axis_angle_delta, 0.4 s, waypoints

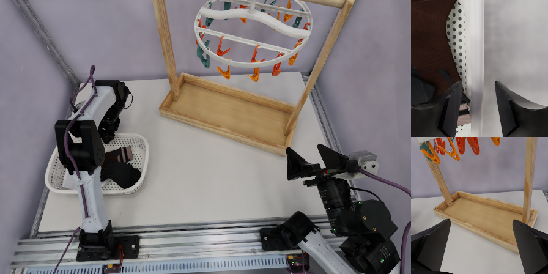R 152 -284 351, 98 13 18, 16 -97 -17, 86. L 404 353 71, -11 63 -77, 98 -4 -17, 44. Camera -126 -29 888, 52 -1 -85, -5 -100 -2

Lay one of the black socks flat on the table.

right position: 0.0 0.0 0.0
left position: -2.4 -2.4 6.3; rotation: -0.28 -0.92 -0.28 9.4; gripper: 4.5
